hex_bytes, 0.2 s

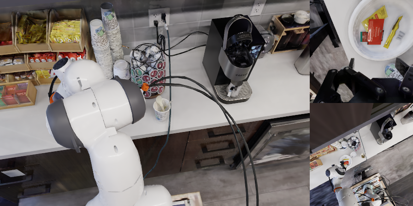R -271 950 633, 25 97 2, 5 -3 100, 84. Camera 1078, -1 81 58, 100 1 0

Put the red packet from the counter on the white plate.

80080080081581280B00C
